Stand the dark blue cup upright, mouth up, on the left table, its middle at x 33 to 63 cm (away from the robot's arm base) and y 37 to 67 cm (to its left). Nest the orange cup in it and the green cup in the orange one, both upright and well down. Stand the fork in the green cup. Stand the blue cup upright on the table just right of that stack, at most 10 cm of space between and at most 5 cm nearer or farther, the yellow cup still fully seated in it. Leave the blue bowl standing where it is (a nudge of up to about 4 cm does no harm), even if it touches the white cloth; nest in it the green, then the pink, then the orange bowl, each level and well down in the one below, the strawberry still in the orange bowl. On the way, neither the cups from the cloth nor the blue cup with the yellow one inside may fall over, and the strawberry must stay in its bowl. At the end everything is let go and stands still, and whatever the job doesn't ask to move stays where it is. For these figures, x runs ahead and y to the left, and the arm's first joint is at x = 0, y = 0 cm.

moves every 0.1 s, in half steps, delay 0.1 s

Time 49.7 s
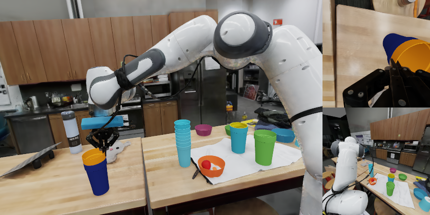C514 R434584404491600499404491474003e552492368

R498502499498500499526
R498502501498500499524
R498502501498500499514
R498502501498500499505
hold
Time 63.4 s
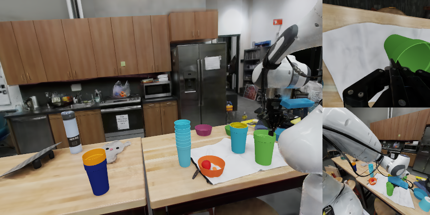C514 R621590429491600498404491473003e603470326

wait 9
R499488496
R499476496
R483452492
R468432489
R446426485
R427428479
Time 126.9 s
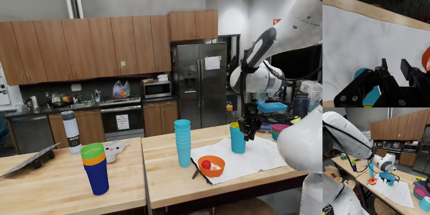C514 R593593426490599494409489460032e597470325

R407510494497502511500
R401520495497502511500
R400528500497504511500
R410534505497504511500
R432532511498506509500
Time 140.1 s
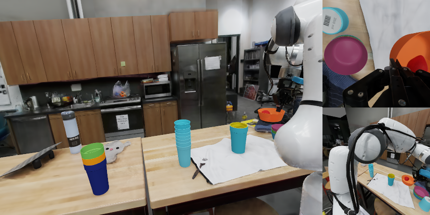C514 R654575465476597493407475473003e609480371

R573542552
R576546553498498501498
R579546556
R582548560
R571544552
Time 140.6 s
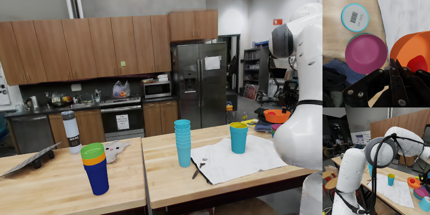C514 R666579471476597493406475475003e614488380

R566544548501496502498
R557542544
R552538541
R545536539
R537534535501496504498
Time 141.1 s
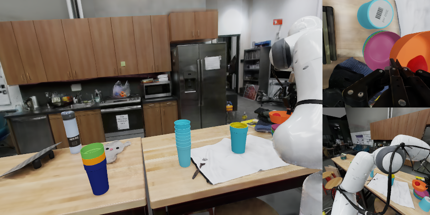C514 R677584476477597493406476476003e619496388

R532532532501496504498
R522528527502496506498
R520528525502496506498
R519528524502496506498
R519528524503494503498
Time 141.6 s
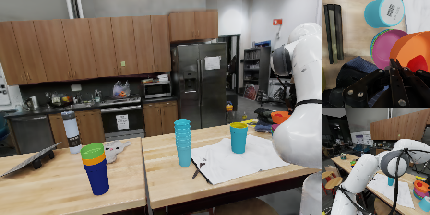C514 R681585478476597493406475477003e623501391

R521530523503496503498
R517528522503494503498
R512526519502496506498
R507524519502494506498
R507524517502496506498
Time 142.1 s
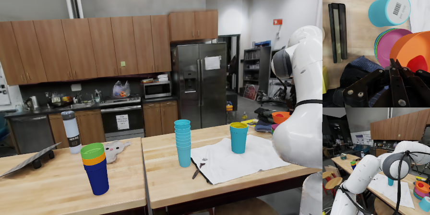C514 R683586479477597493406476477003e624504392

R506522515503496503498
R504522515503496503498
R505520511503496503498
R505514509
R504508505
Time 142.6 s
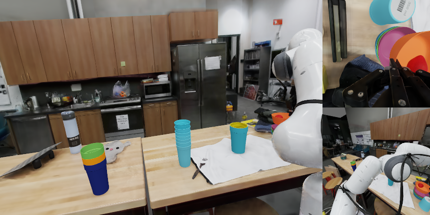C514 R683589481475597493407474475003e626506393

hold
R498496501
R498494499
R498496499
R497498497
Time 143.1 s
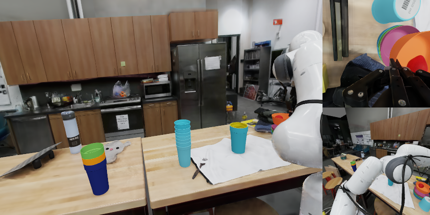C514 R684590482475597494407474475003e627508394

R497498497
R497498497
R497498497
R497498497
R497498497
R497498497
R497498497
R497498497
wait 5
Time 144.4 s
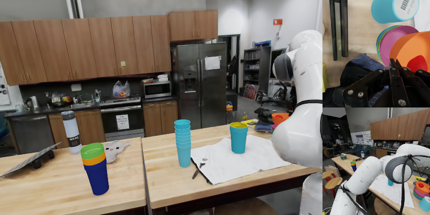C514 R684589481475597494407474475003e627507393

hold
hold
R502508501
R504516501
R504534501
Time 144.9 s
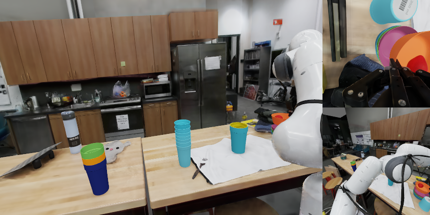C514 R683589481474596493407473475003e626507393

R507546502
R508544506
R509542508
R509540510
R512538511
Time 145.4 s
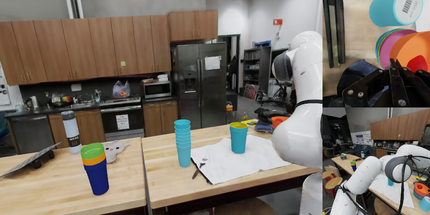C514 R683595480474596492407473476003e626507394

R512536511505498496498
R512534513506498498498
R510532512
R510532512
R510530514
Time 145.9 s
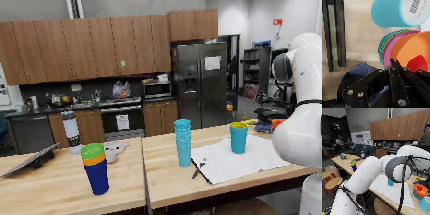C514 R683599479474596493407473476003e626507394

R510526514
R510520514
R510516514
R510514514
R510514514
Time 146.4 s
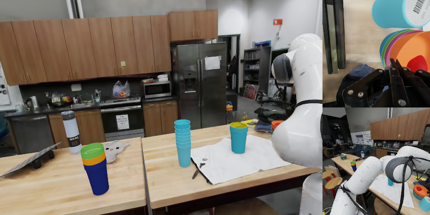C514 R683601479474596493407473476003e626508394

R510512512
R509508510
R506504507
R506498507
R506496505
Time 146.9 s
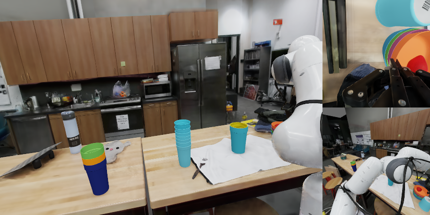C514 R684603480475597494407474475003e626509395

R504496505
hold
hold
hold
hold
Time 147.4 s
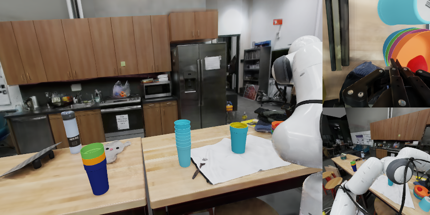C514 R685602481475597495407475474003e627509395

R497500497
R497498497
R497498497
R499498496
hold
R499494498500500500524
R499488498499500498524
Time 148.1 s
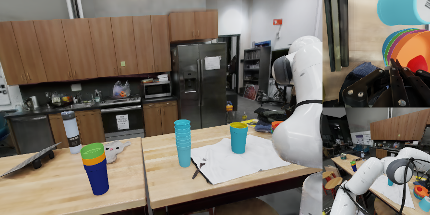C514 R684603481475597495407474474004e627510395

R499490498499500498522
R499492498499500498512
R499494496
R498496494
R498496494
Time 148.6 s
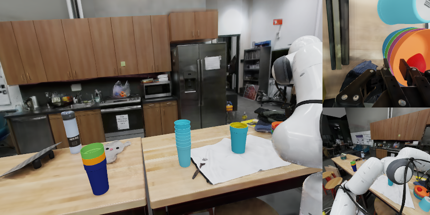C514 R684602482475597495407475474027e627510395

R498496494
R498496494
R498496494
R498496494
R498496494
R498498494
R498500494
R496502495
R496502495
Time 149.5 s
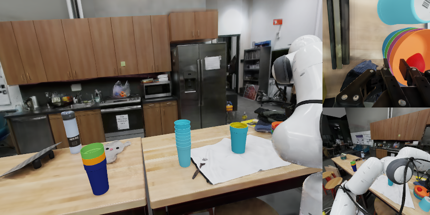C514 R685601481475597495407475474027e627509395

R497502497
hold
hold
hold
R505500503
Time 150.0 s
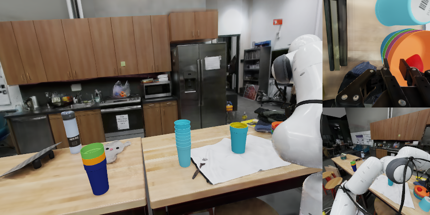C514 R684601481475597494407474474027e626509394

R503502503
R503502503
R503502503
R503502503
R503502503
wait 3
R502492501
R504480501
R491462498
R476444495
R448440486499500498500
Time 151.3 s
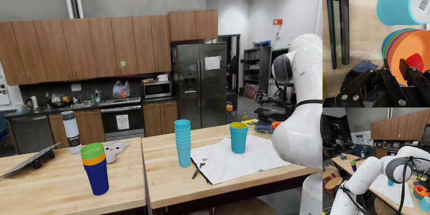C514 R684599481476597495406476474027e626507394

R424442474
R416452468498500499500
R410462464499500496500
R407472460
R402476458501500496500
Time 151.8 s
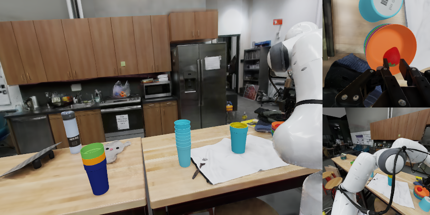C514 R673590480479598494406478474027e618497389

R422482462
R422480460503500497506
R420480461503502497506
R413478459503502495505
R428480467
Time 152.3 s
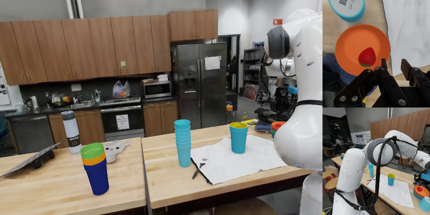C514 R658588475481598495405481474033e610487381

R424478468
R422476468503500497500
R413476467503500495500
R430478473
R423476472503502495508
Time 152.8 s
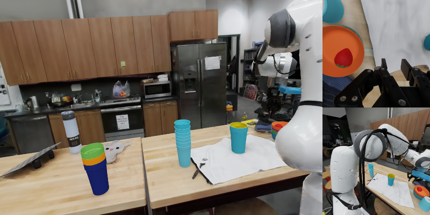C514 R643585470484599495405483474033e605480371

R421476473503502495508
R414474471503502495506
R431478476
R428478475503500495500
R426480474503500495500
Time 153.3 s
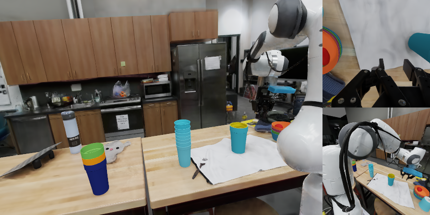C514 R629582466486599495405486474041e601475362

R419480473505500494500
R431480478505500494500
R440482480
R451484483
R458486485
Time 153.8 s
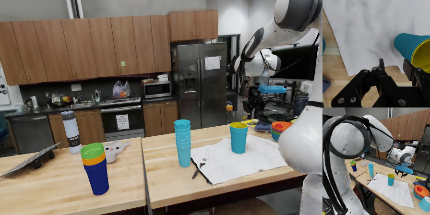C514 R616581462489599496404488473041e599473354

R464488490503502495500
R469488492
R474488495
R478488496
R480488497
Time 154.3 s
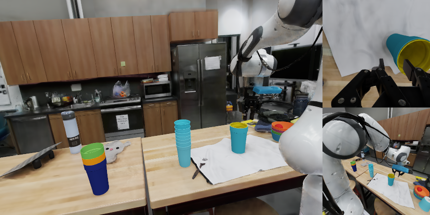C514 R609580459490599497404490473041e599472350

R483488499
R481488499
R487488500
R492490502
R497490503
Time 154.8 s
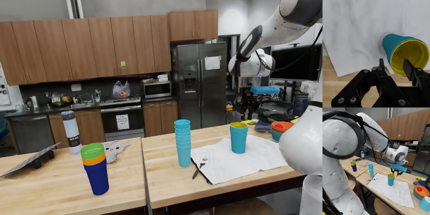C514 R606580458490599497404490473041e598471349

R499490504
R499490504
R500490506
R499490504
R499492504
R501496504
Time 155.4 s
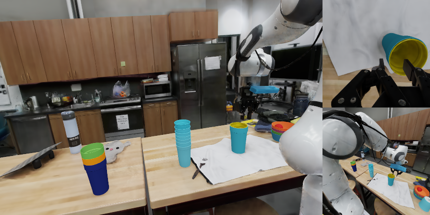C514 R605579458491600498404491474041e598471348

R503498503
R505500503
R505500503
hold
hold
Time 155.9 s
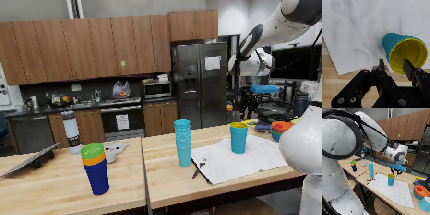C514 R606579458491600498404491474041e598471348

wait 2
R499512502
R498526501
R496540501
R496548501
R496550499
R495544497
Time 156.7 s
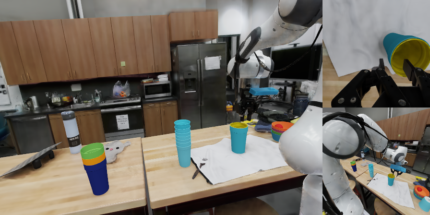C514 R606582459492600498404491474041e598471350

R493536498
R493530498
R493528498
R491528496
R491530496
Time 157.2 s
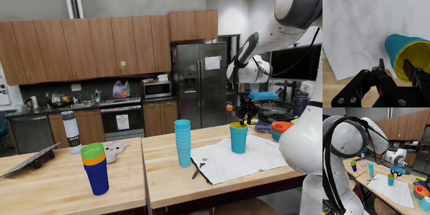C514 R606587459493600497404492474041e598472353

R491524496
R491518496501500504493
R491512496501500504493
R491510498501500504495
R491508498
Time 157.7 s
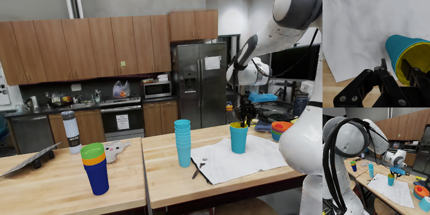C514 R606589459493600497404493474034e597472354

R491508498
R493508498
R495506497
R495504497
hold
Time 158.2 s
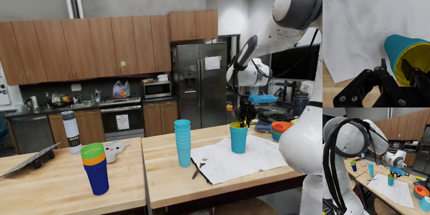C514 R605591459492600497404491474034e597472354

hold
R500498500500498500466
R500498500500500500466
R502498499500500500468
R502498499500500500479
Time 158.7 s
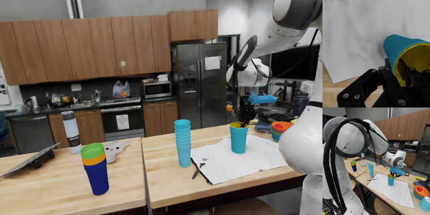C514 R604591459491600497404491474017e597472354

R502498499500500500489
hold
hold
hold
hold
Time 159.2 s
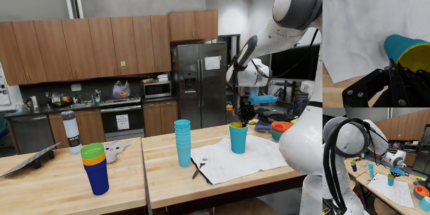C514 R605591459491600497404491474004e597472353

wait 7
R500486500
R500474500
R488456487
R478442473
R461446453
R448454436
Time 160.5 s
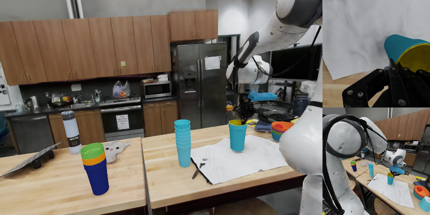C514 R603586458490600498404490473004e598472350

R446468428
R441484419
R440492415498502494496
R439498412498504494496
R454498428498504494496
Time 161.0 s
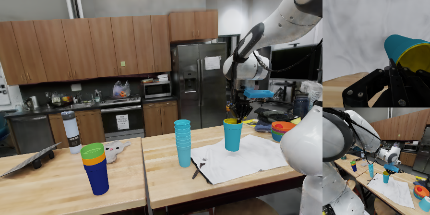C514 R591581447489599498405489472004e598470338

R453498430500504494497
R451500431500504494496
R441500427500504494496
R454500441503504495497
R450500442503504495496
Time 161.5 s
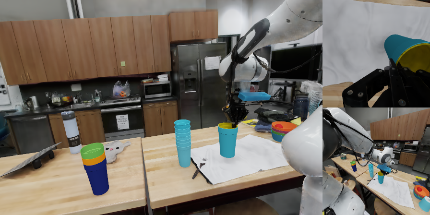C514 R580581435490599496405489472004e599470328

R448500442503504495496
R436500437503504495496
R446500449503504497496
R442500450503506497496
R437500449504506499497
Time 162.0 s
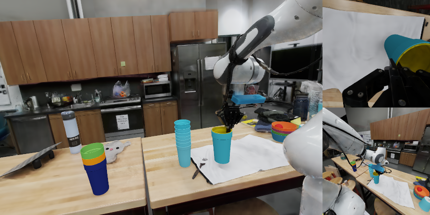C514 R570581425491600496405490471004e600471319

R426502446504506499496
R440502457503506497497
R436502460503506497497
R433504461501506498497
R422504460502506499497
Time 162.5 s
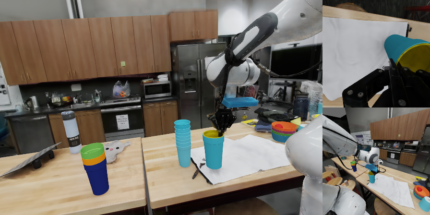C514 R557581417491600496405490471004e601472314

R437504468502506499497
R433504471503506497497
R428504473503506497497
R417506472501506498497
R431506478
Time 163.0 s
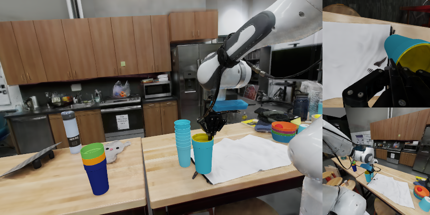C514 R544581410491600497405490472004e601472313

R427506484
R418506490
R404506492
R416506497
R411508501
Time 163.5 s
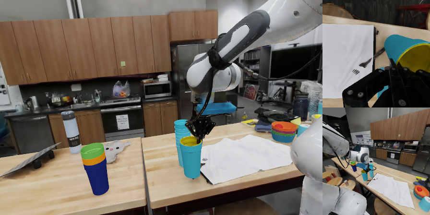C514 R531582405491600498404491472004e599472315

R406508505
R395508503
R409508503
R408510506
R403510511
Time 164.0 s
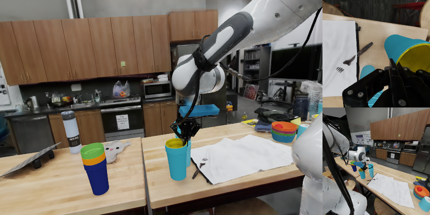C514 R516582404491600498404491472004e594470322

R394510514
R410510514
R409512516
R406512519
R396510522
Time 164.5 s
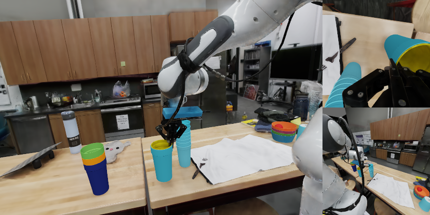C514 R501582405491600497404490473004e588470331

R410510520
R406510521
R403512524
R393510525
R408510520
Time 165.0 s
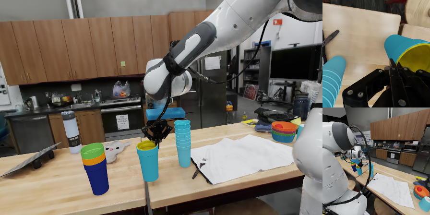C514 R487582407491600498404491472004e581471341

R410514520
R416516520
R421516521
R426516517
R448512513
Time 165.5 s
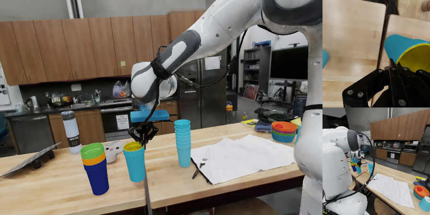C514 R473584410490600498404490472004e574475351

R457514510
R465514510
R469514509
R471516506
R473514508
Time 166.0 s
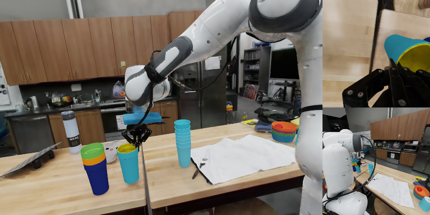C514 R466586411490599498404490472004e570477357

R477512507
R483514507
R487516506
R489516505
R491512505
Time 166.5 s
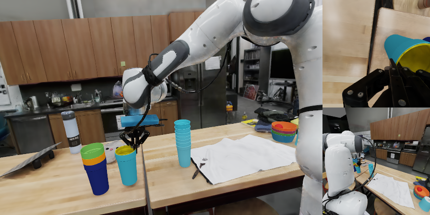C514 R464589412491600497404490472004e568479359

R491508505
R491504505
R490502507
R490502507
R491504505
